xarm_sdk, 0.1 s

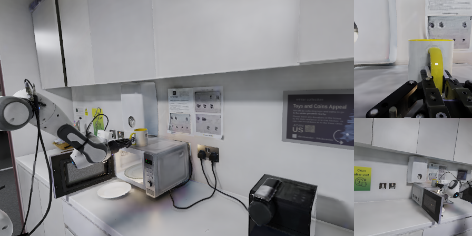R 697 110 301, 98 -15 14, -15 -99 0, 14. Camera -82 -803 580, 79 59 -14, 60 -80 -4
arm.set_servo_cartesian([696.9, 110.1, 300.7, -1.3, -82.0, 172.8])
arm.set_gripper_position(139)

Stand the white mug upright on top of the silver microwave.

arm.set_servo_cartesian([699.6, 109.2, 293.8, -1.8, -82.5, 173.2])
arm.set_gripper_position(4)
